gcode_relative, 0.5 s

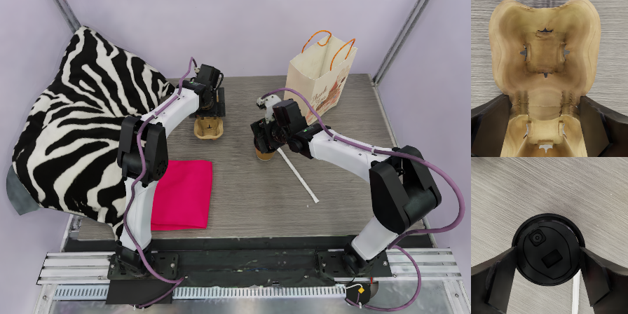R 385 -77 115, 64 37 -67, 51 -86 1, 72. L 517 130 82, 57 3 -82, 4 -100 -1, 74. Camera -110 15 856, 50 2 -87, -1 -100 -3

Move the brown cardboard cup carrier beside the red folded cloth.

T1 G91 G1 X2.8 Y1.3 Z16.1 A0.0 B-0.3 C0.0 S68.0
T2 G91 G1 X-50.9 Y-31.6 Z0.0 A-0.1 B0.0 C3.8 S69.0
